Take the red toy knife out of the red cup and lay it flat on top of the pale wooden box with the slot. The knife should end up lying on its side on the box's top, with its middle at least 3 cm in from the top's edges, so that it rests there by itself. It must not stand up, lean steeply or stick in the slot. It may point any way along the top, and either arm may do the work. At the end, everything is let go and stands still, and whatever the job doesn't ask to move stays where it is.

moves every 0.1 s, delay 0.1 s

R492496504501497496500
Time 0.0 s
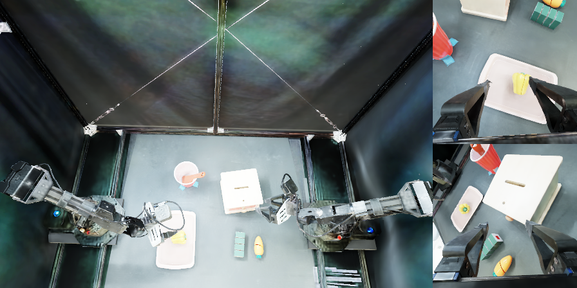C564 R545772317426557534565550557060 L465780302565575515535489407059

R484492509501494493500
R472484516501493491500
R465480518499492490500
R470482513498494493500
R468482512497495494500
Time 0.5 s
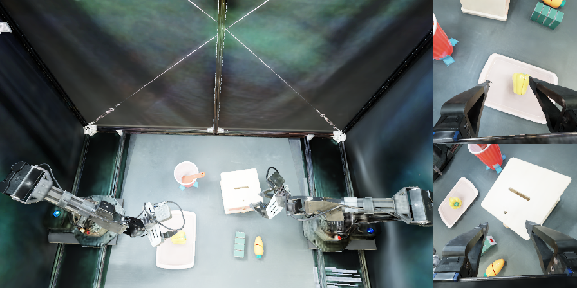C564 R538770322433568528564536568060 L465780302565575515535489407059

R465482513499492491500
R470483512499494494500
R470483515499494493500
R466482516500491491500
R472484513500493493500
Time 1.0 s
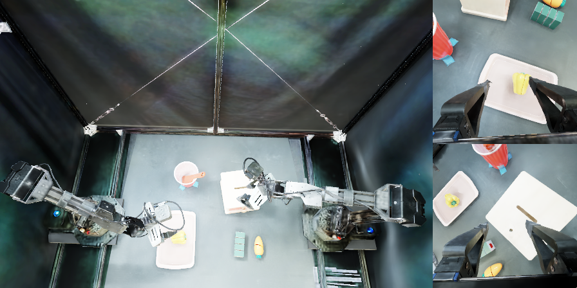C564 R527767328442579520560525576060 L465780302565575515535489407059

R471484515501493493500
R466483517502491491500
R472484514502493493500
R471483515501493493500
R467481517502490491500
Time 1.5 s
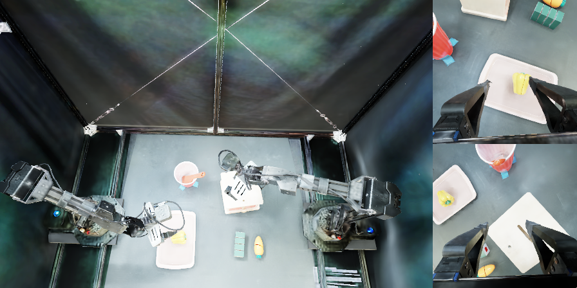C564 R515765334454588514553514584060 L465780302565575515535489407059

R472483515502492494500
R473483516502493494500
R472481515502492494500
R473481514502492494500
R482483510502495498500
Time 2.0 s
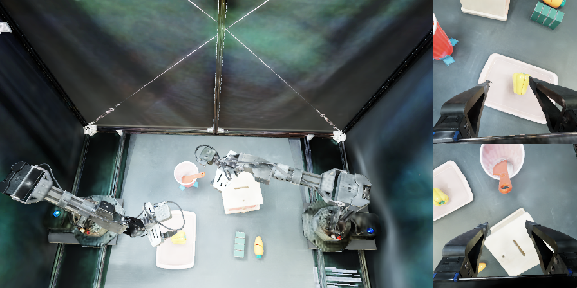C564 R504763340467594510542505590060 L465780302565575515535489407059

R485483509502496499500
R485483509502496499500
R486483509502497499500
R488483507501497500500
R489482506501497501500
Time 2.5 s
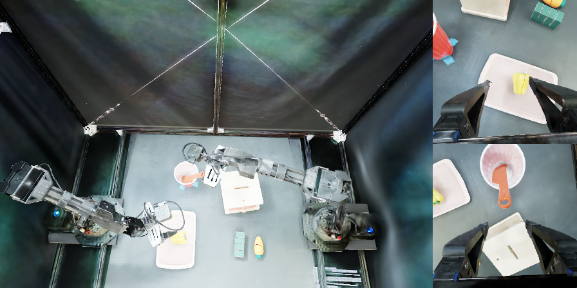C564 R498763343475596509536501593060 L465780302565575515535489407059

R490483506501498501500
R490482506502498501500
R491482506502497501500
R492482504501498502500
R494483502501499503500
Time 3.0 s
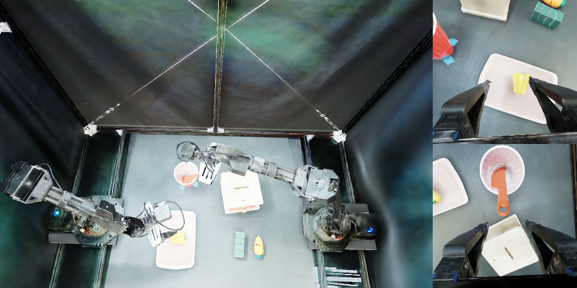C564 R495762346480598508533499594060 L465780302565575515535489407059

R496483501501499504500
R497483501501499504500
R498483501501500504500
R498483501501500504500
R498482501501500505500
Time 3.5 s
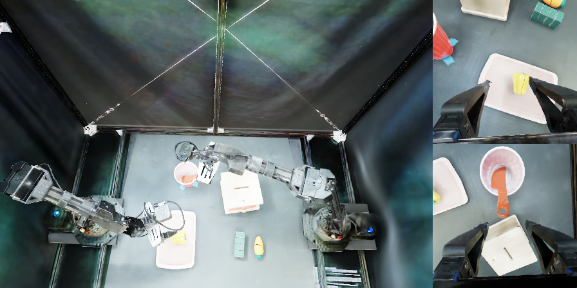C564 R494762346480598508532498595060 L465780302565575515535489407059

R498485500501500504500
R499487500501500503500
R500489501
R500492500
R501496500
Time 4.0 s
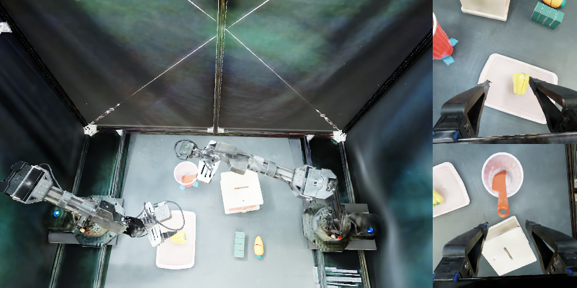C564 R494759346477597509532499595060 L465780302565575515535489407059

hold
hold
hold
hold
R495515499501498501500
R491527500501498502500
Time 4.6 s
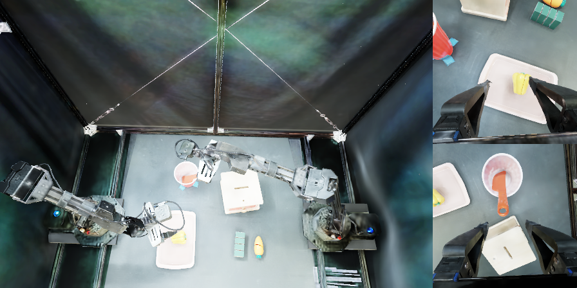C564 R494758346477597509532499595060 L465780302565575515535489407059

R490534499502497501500
R494527498
R495527498500498498487
R496529497499499497487
R496531497499499497492
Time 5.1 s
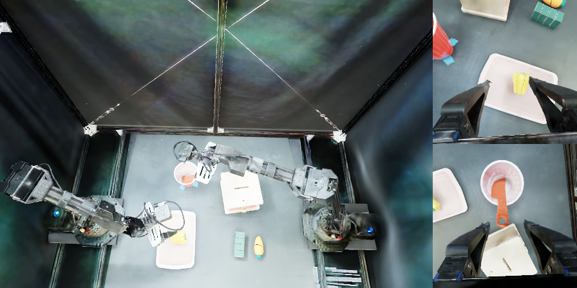C564 R491765348472595511530497595052 L465780302565575515535489407059

R496529496499499497500
R497526496499499497500
R498525496499499497500
R498524496499499497500
R499524496500499497500
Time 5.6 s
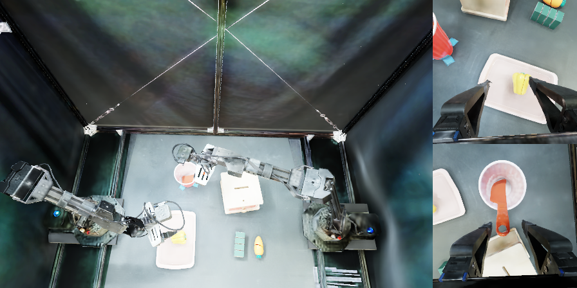C564 R489770348472595511530497595047 L465780302565575515535489407059

R499523496499499497500
R499522496499499497500
R500519495499499497500
R500516495499499497500
R501515495499499497500
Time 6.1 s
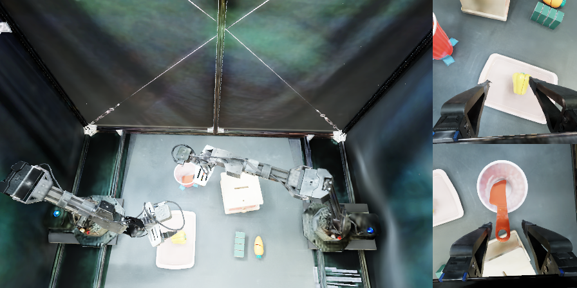C564 R488773348472595511530497595047 L465780302565575515535489407059

R501516495499499497500
R501515495499499497500
R500511495
R500507495
R500503497
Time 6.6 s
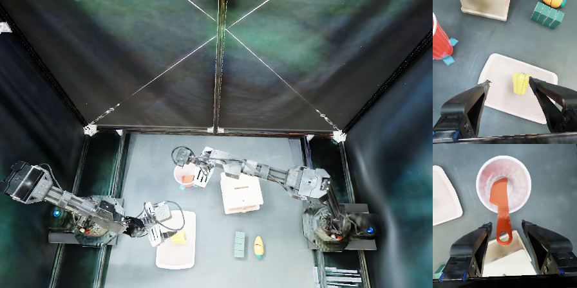C564 R489776348474596510529497596047 L465780302565575515535489407059

hold
hold
hold
hold
R500500501500500500465
R500500501500500500465
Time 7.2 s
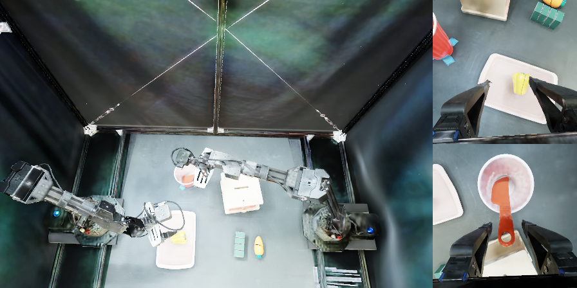C564 R488776347474596510529497596047 L465780302565575515535489407059

R500500501500501500478
R500499501500501500490
R500500501500500500490
R500499501500500500490
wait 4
R502488502500499502490
R504477504499497504490
R517462507498492511490
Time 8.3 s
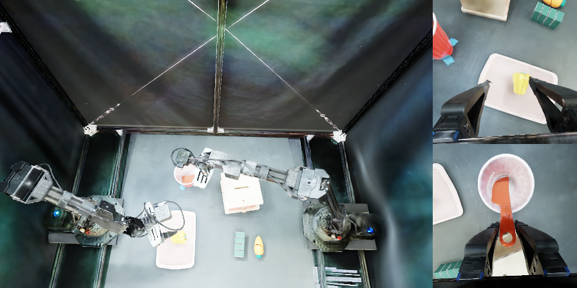C564 R489776347474596509528498596023 L465780302565575515535489407059

R530449512498490518490
R537454512498490521490
R539466511498491519490
R532479507498493515490
R533486502497493515490
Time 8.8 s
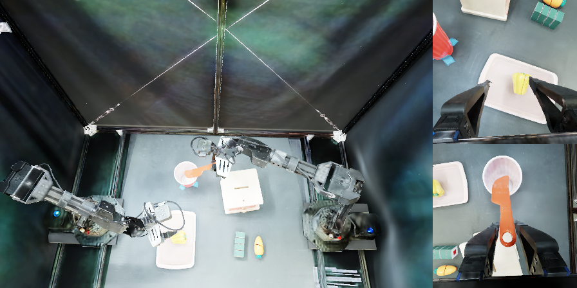C564 R501761351453588501511505599023 L465780302565575515535489407059

R536489500497491516490
R530491501498493513490
R532495501497494514490
R535500496497491515490
R529501496497493512490
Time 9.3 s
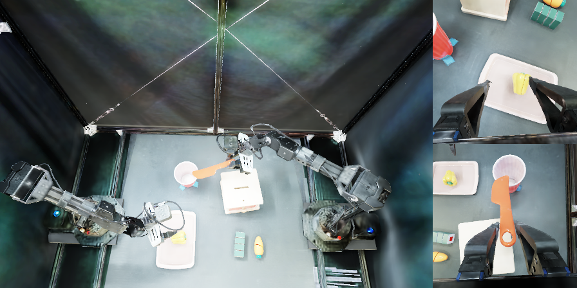C564 R515758351436576490493507600023 L465780302565575515535489407059

R530505497496494512490
R533509492496490514490
R526507493496493511490
R527511494495493512490
R528515490495489514490
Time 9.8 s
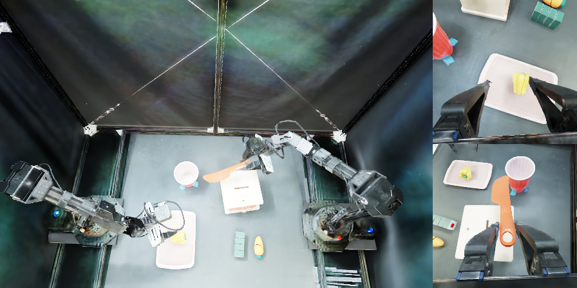C564 R528759350426564480479506598023 L465780302565575515535489407059

R522513491495492511490
R518515494494493510490
R515519491494492509490
R515520491494491509490
R512515494495495506490
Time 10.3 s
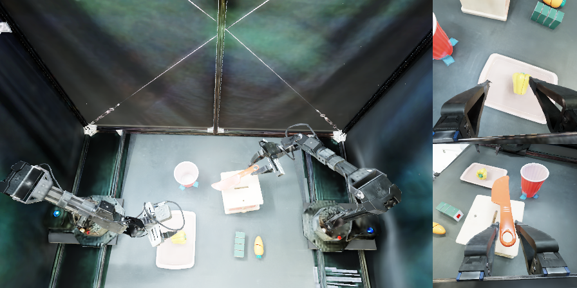C564 R537765346420548466462502592023 L465780302565575515535489407059

R508514495495496505490
R505513495495495505490
R505514496495495505490
R504512496496496504490
R504511496496497504490
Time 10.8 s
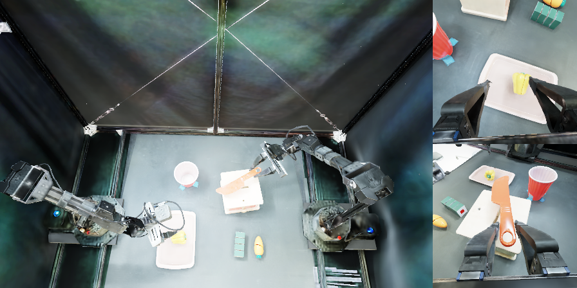C564 R540769346419541458454500589023 L465780302565575515535489407059

R504511495496497504490
R504511495495497504490
R504510496496498503490
R503506497496499501490
R502504497496500500490
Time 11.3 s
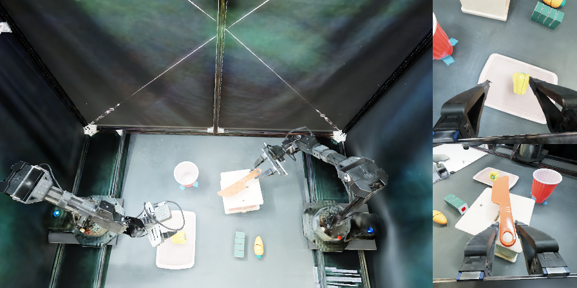C564 R541772345419536453449498586023 L465780302565575515535489407059

R502504497497500500490
R502503497
R502502498
R501502498
R501502499
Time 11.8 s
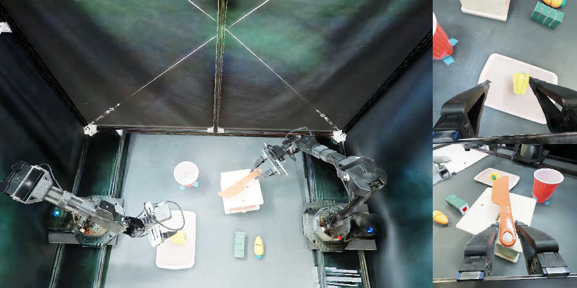C564 R541773345419535452449499586023 L465780302565575515535489407059

hold
hold
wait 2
R500503500
R500507500
R500507500
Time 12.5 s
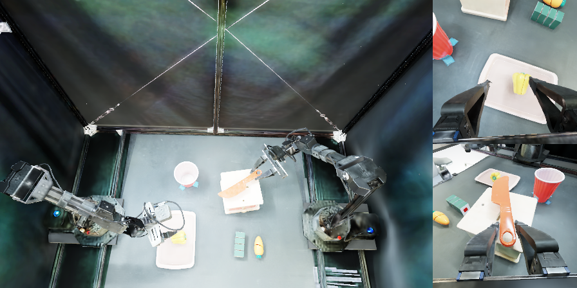C564 R541774344419534452449500586023 L465780302565575515535489407059

R500507500
R500508500
R500508500
R500508501
R500508501
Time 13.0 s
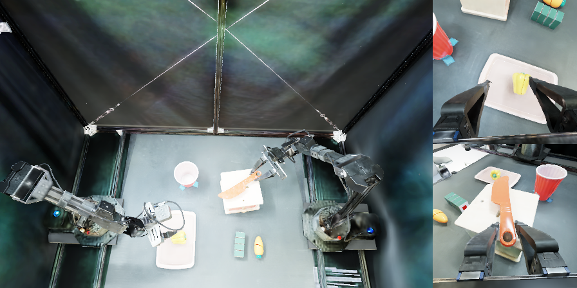C564 R541777344419534452449500586023 L465780302565575515535489407059

R500507501
R500508500
R500509500
R500508501
R500500500
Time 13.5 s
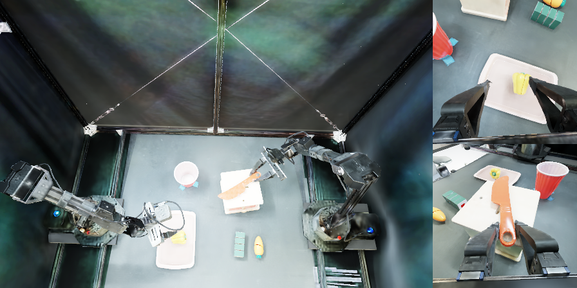C564 R541779344419534452449500586023 L465780302565575515535489407059

R500500500500500500490
hold
hold
R500501500500500500520
R500501500500500500520
R500501500501500500514
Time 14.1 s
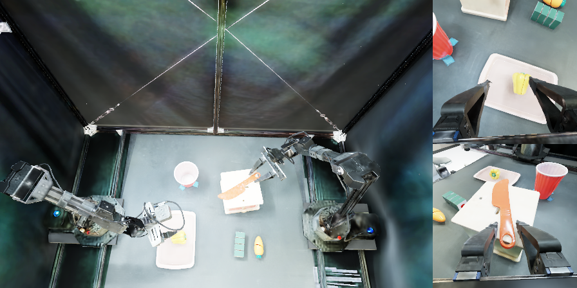C564 R541779344419533452449500586028 L465780302565575515535489407059

hold
hold
hold
hold
R503491501500499499518
R505482503500500500518
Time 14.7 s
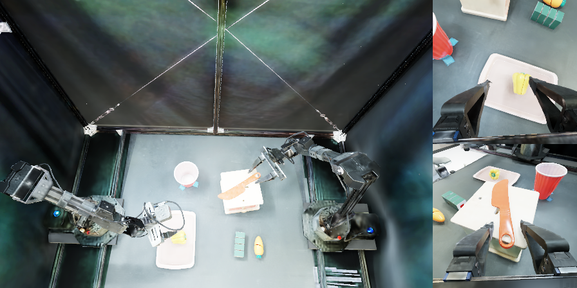C564 R541779344419533452449500586046 L465780302565575515535489407059

R517464511500500500511
R527449520
R521460518
R510478510
R500491503
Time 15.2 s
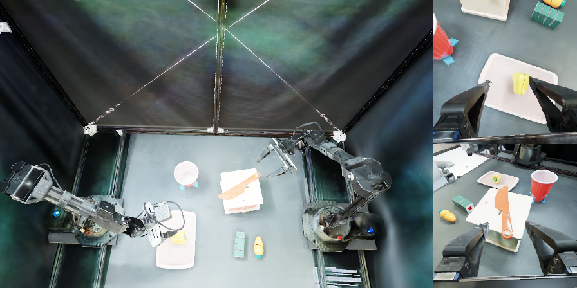C564 R549767348419533452450501586059 L465780302565575515535489407059

R498493502
R498495502
R499497501
R499498501
hold
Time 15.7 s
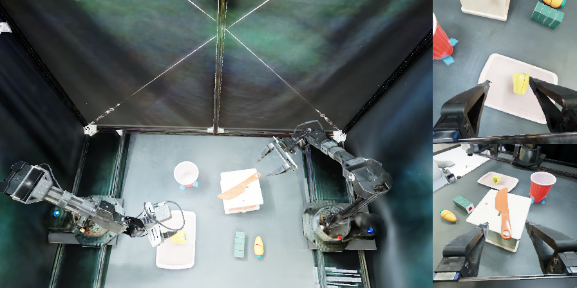C564 R549765349419533452449500586059 L465780302565575515535489407059

hold
hold
hold
hold
hold
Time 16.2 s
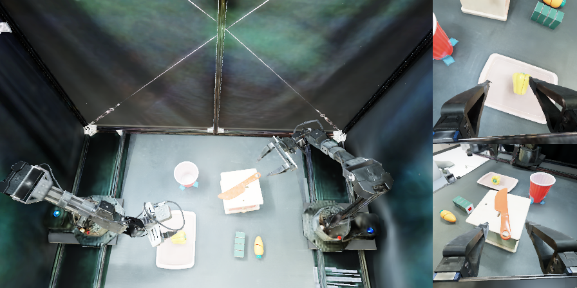C564 R549765349419533452449500586059 L465780302565575515535489407059

hold
hold
hold
hold
hold
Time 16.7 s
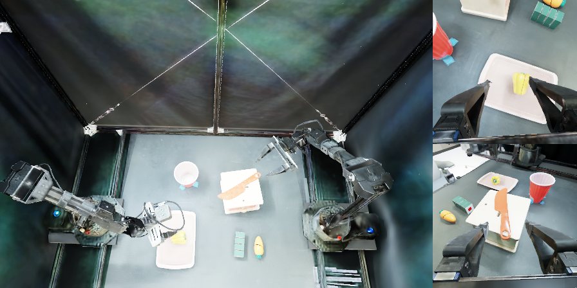C564 R549765349419533452449500586059 L465780302565575515535489407059

hold
hold
hold
hold
hold
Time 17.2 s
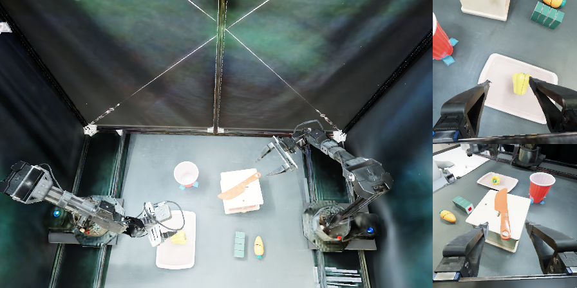C564 R549765349419533452449500586059 L465780302565575515535489407059

done
